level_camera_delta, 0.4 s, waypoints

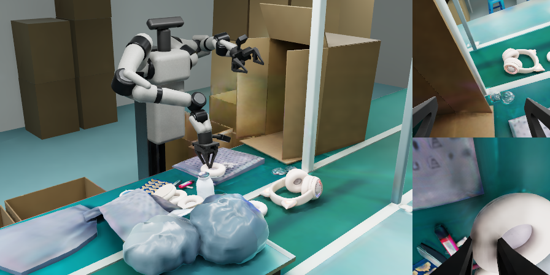R 7 727 1680, 10 99 -13, 56 -17 -81, 23. L 206 403 1999, 59 37 -72, -81 28 -52, 89. Camera 818, 0 34 94, 100 0 0

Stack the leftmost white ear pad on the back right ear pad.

R549490452498483499477
